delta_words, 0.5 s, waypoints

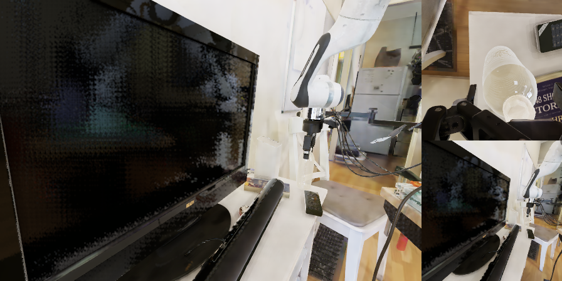R 441 259 880, 0 100 -2, -56 -2 -83, 88. Camera 410, 1 22 98, 100 -4 0

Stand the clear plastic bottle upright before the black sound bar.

R down 7 away 5 tipaway 1 close 8
